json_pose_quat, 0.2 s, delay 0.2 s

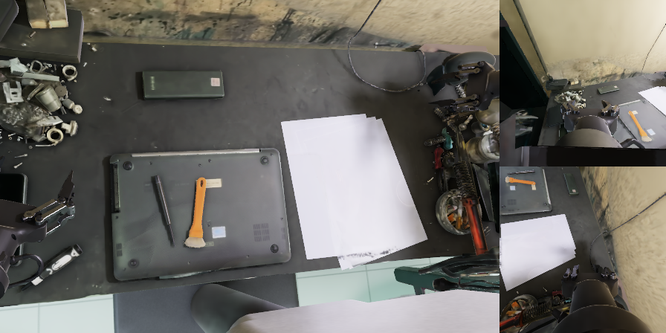R 436 -423 130, 24 27 -93, 96 -22 18, 46. L 290 332 230, 77 -22 -60, -27 -96 0, 89. Camera 154 201 846, 19 -26 -95, -10 -96 25
{"right": {"position": [0.436, -0.423, 0.130], "rotation": [0.031, -0.761, -0.623, -0.179], "gripper": 0.046}, "left": {"position": [0.290, 0.332, 0.230], "rotation": [0.061, 0.885, -0.123, 0.445], "gripper": 0.089}}

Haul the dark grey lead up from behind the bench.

{"right": {"position": [0.475, -0.450, 0.097], "rotation": [0.015, -0.684, -0.724, -0.085], "gripper": 0.033}}
